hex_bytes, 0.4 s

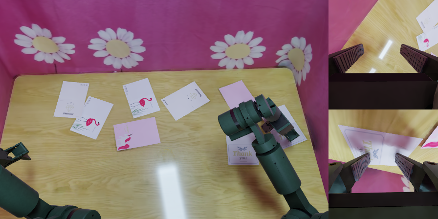R 392 914 419, 47 84 25, -48 1 88, 61. L -415 830 245, -2 97 26, 74 -16 66, 85. Camera 929, 0 89 46, 100 0 0

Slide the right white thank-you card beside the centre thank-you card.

8D775977E89D8069254AA800800800800800800000
